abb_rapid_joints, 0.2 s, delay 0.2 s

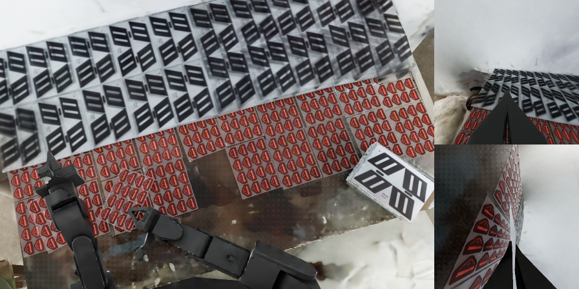R joints -30 -7 72 -74 65 21 3, 344 286 54, 36 86 -36, 10 35 93, 1. L joints 8 -15 22 113 5 11 -46, 436 462 262, 85 49 -17, 50 -87 0, 0. Camera 178 34 1373, 28 2 -96, 8 -100 0
T_ROB_R: MoveAbsJ [-29.9,-6.6,72.5,-74.0,64.5,21.2,2.7], vmax, fine, tool0;
T_ROB_R: g_MoveTo 1.3;
T_ROB_L: MoveAbsJ [8.3,-15.3,21.6,113.1,5.5,11.1,-46.3], vmax, fine, tool0;
T_ROB_L: g_MoveTo 0.0;

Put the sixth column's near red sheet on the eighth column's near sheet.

T_ROB_R: MoveAbsJ [-29.7,-7.1,73.3,-70.7,64.7,18.5,2.5], vmax, fine, tool0;
T_ROB_R: g_MoveTo 0.0;
